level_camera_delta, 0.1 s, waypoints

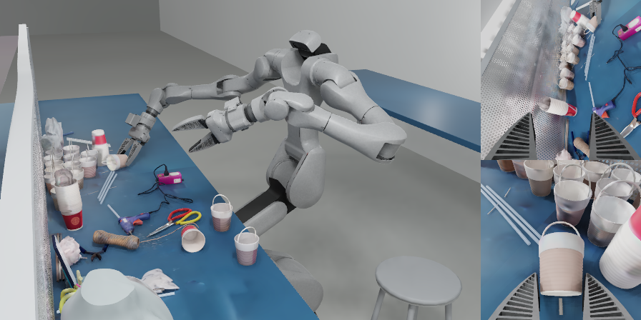R -528 787 2150, -47 75 -47, -75 -6 66, 66. L -177 492 1541, -85 42 31, 51 82 26, 84. Base. Camera 818, 0 34 94, 100 0 0

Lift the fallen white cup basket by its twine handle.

R500500500499500500493 L500500500501500500501 B500500500
